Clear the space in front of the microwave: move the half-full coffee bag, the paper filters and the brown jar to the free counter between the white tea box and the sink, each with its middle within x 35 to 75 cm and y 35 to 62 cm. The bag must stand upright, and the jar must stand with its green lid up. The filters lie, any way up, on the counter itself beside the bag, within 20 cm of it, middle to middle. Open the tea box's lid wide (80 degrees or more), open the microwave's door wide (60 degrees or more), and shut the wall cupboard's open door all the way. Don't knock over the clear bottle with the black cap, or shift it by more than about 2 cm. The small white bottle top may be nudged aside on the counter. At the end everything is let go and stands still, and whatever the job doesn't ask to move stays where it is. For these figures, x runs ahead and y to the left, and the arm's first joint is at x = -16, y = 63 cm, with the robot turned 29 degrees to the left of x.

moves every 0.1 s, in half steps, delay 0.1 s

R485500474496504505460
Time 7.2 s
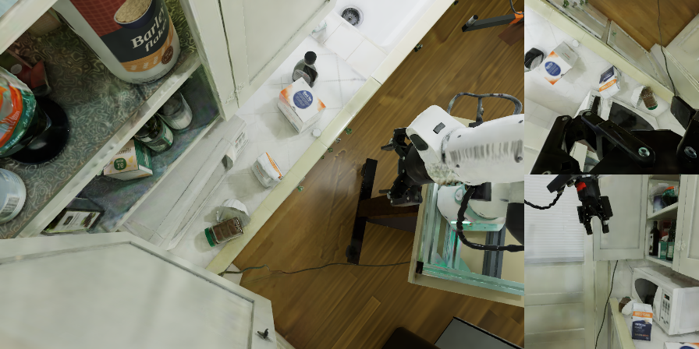C582 R565677277476597506491504400084e701618261

R472500447493506508460
R468500443492508509460
R458500429491508511460
R452500421487510512460
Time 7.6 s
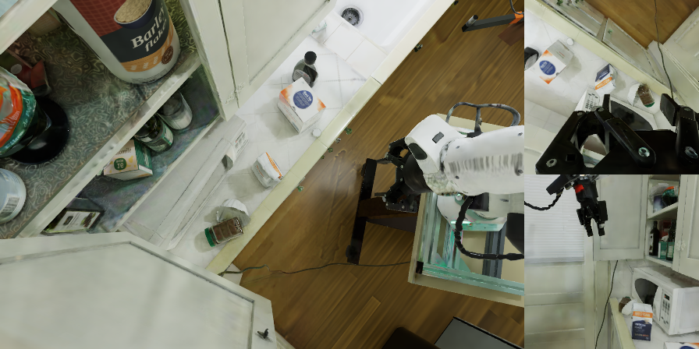C582 R563677272474596505489502401058e700617261

R446500413485512514460
R454500428487510512460
R452498427487512512464
R451496423487512512473
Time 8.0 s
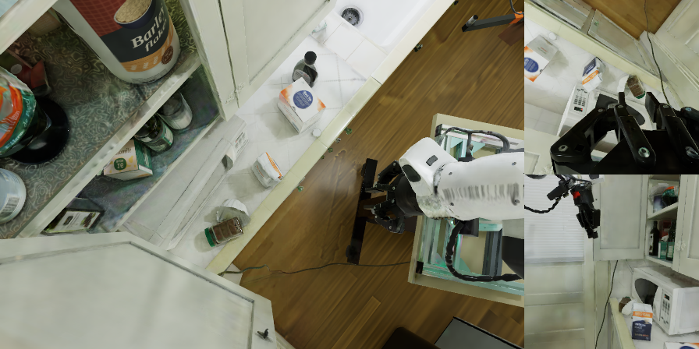C582 R557677261469595501485496401023e698616261

R446496413485512514482
R452496427487510512491
R451494423487510512500
R448492420487512512500
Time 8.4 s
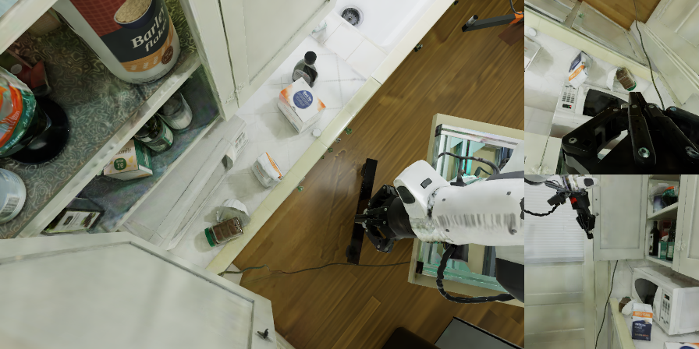C582 R552678252464593499481491402000e696615261

R443490410485512514500
R449492424485510511500
R448492423485510511500
R446492419484510512500
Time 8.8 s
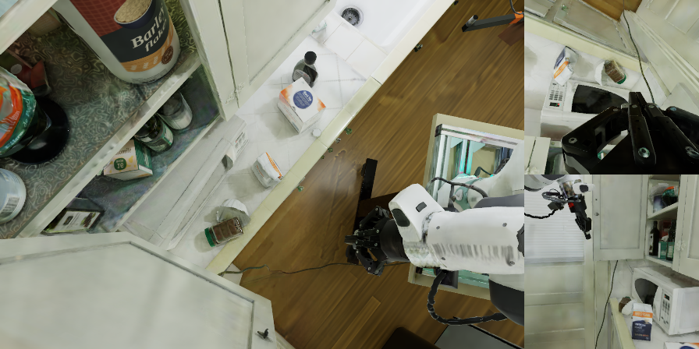C582 R546678240458591496476485404000e691614259

R441490409484512512500
R451492423485510511500
R449492421485510511500
R445490420485512511500
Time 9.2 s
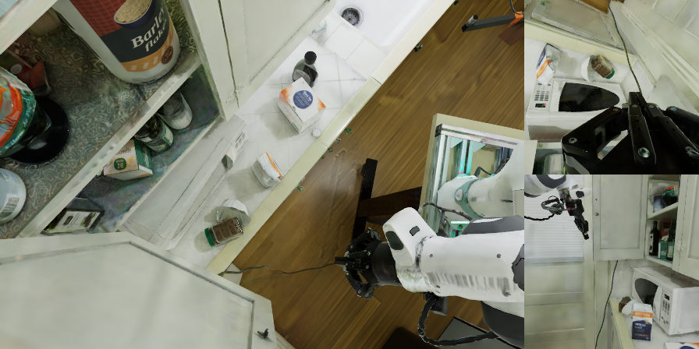C582 R540678229453588493473478406000e687612258

R440490413484512512500
R448490428486510509500
R444490430486510509500
R440490429487512512500
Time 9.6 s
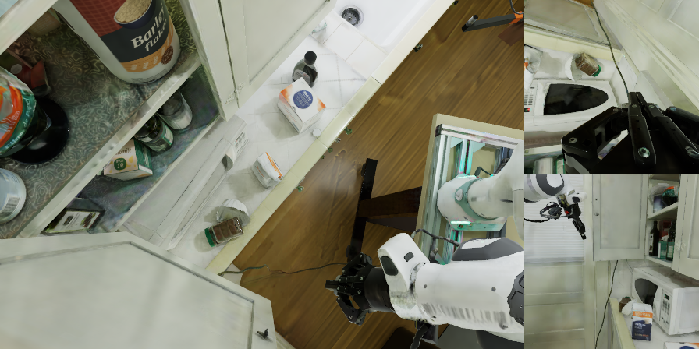C582 R535678217448585490471471409000e681611256

R434488421485514514500
R443492434489512512500
R442492433489510512500
R437490432489512512500
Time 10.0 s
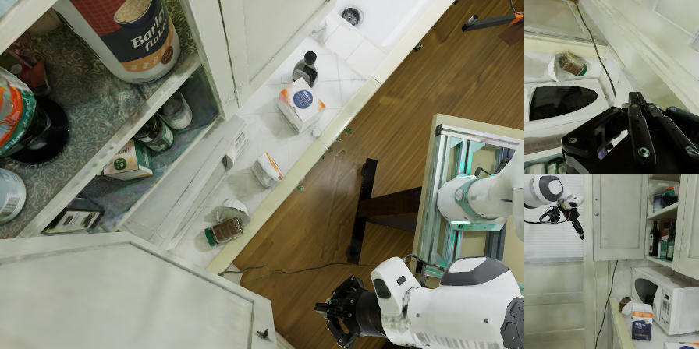C582 R529678206444582487468464413000e675610254

R432488422488512514500
R442488439491510511500
R432488441491508511500
R421488444491508511500
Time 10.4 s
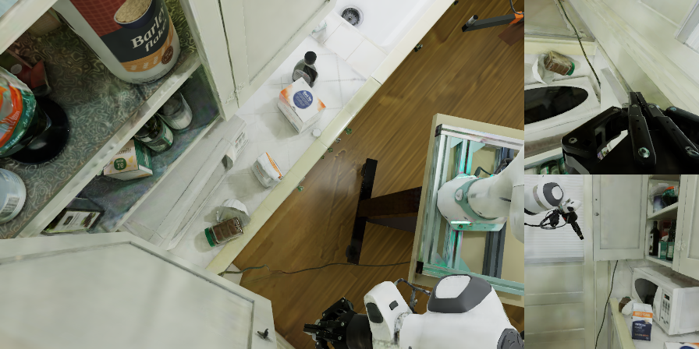C582 R523678196439578487465459416000e668609251

R423488451489506509500
R411488459489504506500
R399486470490502505500
R408486478492502503500
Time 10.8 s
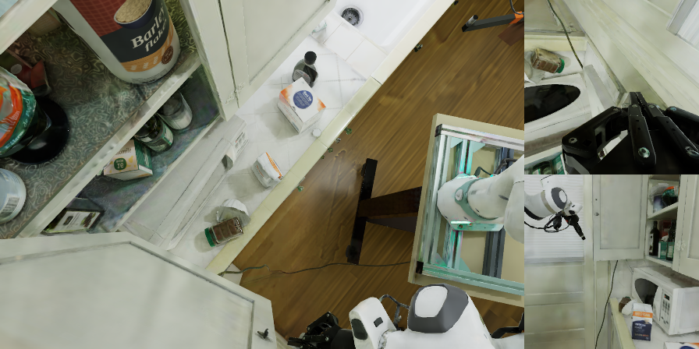C582 R514678190435575488464456418000e657609251

R412486485492500501500
R420486491493500499500
R441488504
R458488514
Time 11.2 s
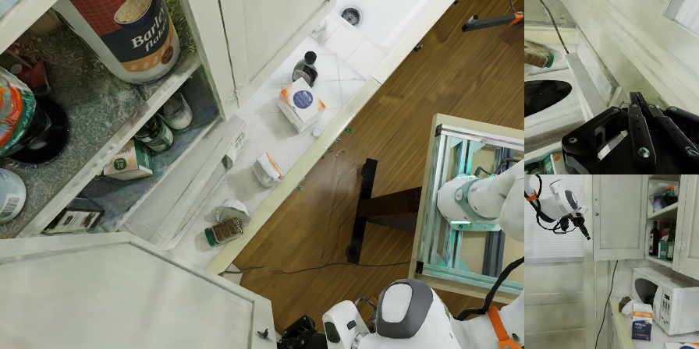C582 R504678189434574487465455418000e645610256

R477490523
R492490527
R500490527
R503490530502502501500
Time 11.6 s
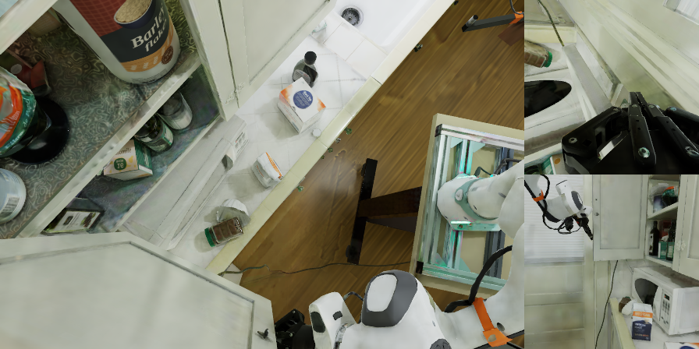C582 R499678192435575485464453420000e640610260

R508490533
R511492539506502505500
R513494546506504505500
R515494553506504505500
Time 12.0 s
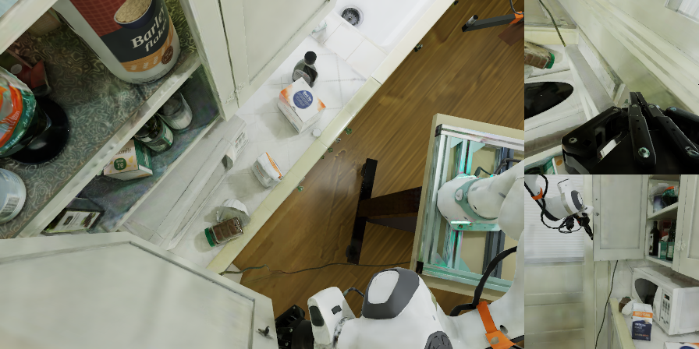C582 R500678194437576485463453420000e642610259

R517494560508504507500
R517494565508504507500
R520496581508506507500
R520498592508506507500
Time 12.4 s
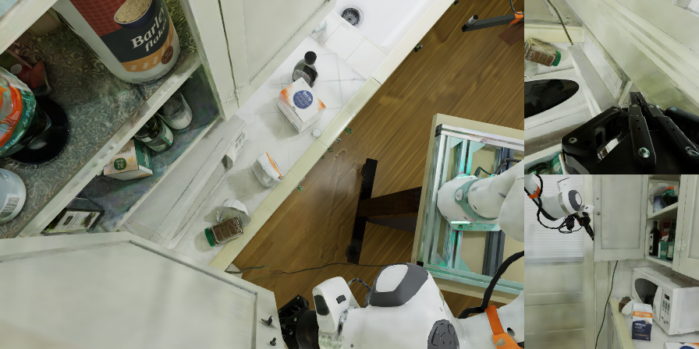C582 R502679199437576486463454419000e647609255

R523500608508508507500
R521502619509508508500
R517500608508508507500
R512502611508506507500
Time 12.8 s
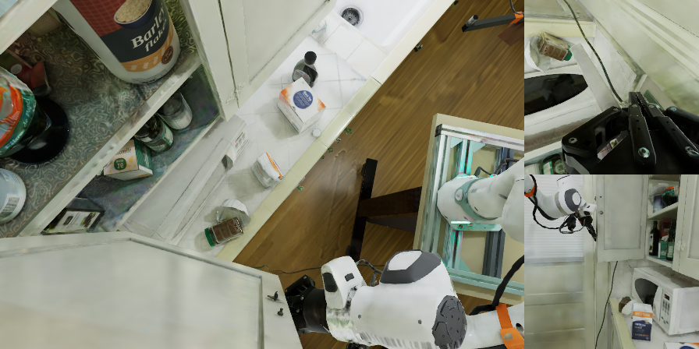C582 R505680210436576490461456419000e654609253

R509502614508506507500
R500500500500500500500
R500500500
R499496483
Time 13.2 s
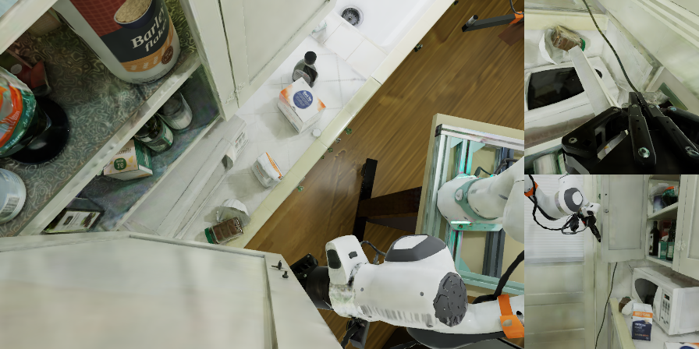C582 R507681218436576493459458419000e657609253

R498492490
R497492495
R497492495
R495488503499502504500
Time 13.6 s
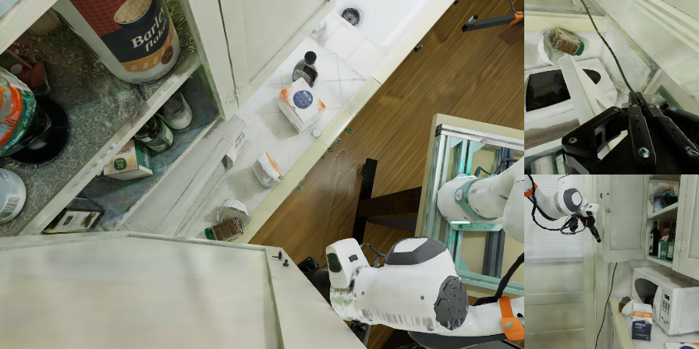C582 R507681217436576493459458419000e657609253

R494484510
R494482519499502507500
R495480527499504507500
R498484533499504507500
R502488537500502506500
R507492538503502505500
